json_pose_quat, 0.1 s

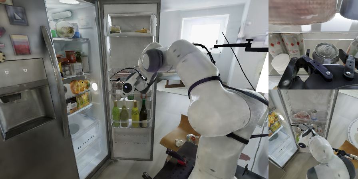R 789 -416 993, 61 -72 -33, -77 -64 0, 82. Camera -34 433 1384, 64 -70 -32, -74 -68 0
{"arm": {"position": [0.789, -0.416, 0.993], "rotation": [0.244, 0.738, -0.345, 0.525], "gripper": 0.082}}

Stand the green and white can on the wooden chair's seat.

{"arm": {"gripper": 0.083}}
